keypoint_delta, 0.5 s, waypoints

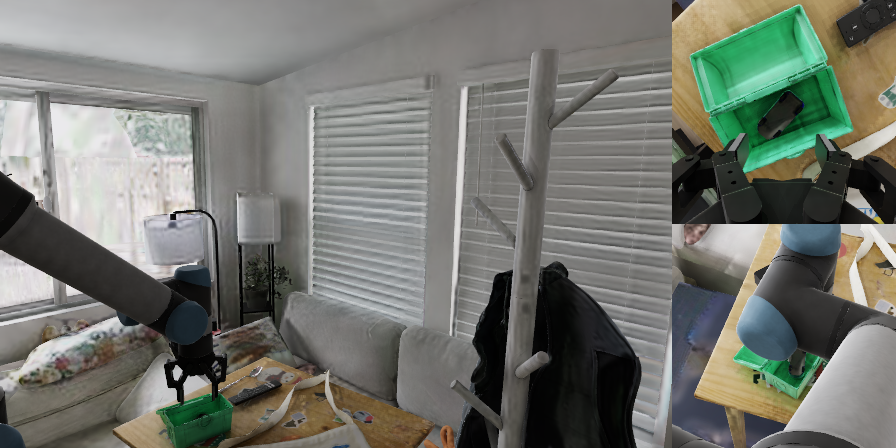R -311 532 931, 1 100 1, 97 -1 25, 60. Camera 632, 0 14 99, 100 -1 0

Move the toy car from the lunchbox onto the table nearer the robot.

R495566509494500495507500500
